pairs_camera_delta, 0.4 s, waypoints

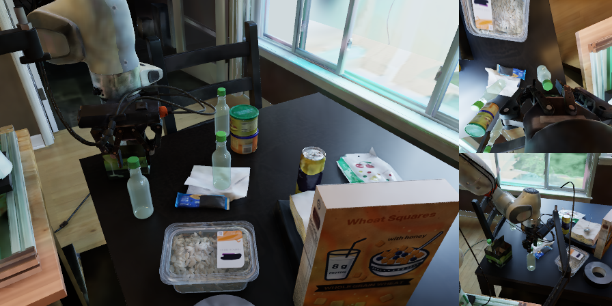R -207 18 727, 0 81 58, -99 9 -13, 56. Camera 602, 0 -81 -58

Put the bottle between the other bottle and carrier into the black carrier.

position x=-3 y=+2 z=+2 rotation rx=+0.0 ry=-0.3 rz=-0.1 grip=-40
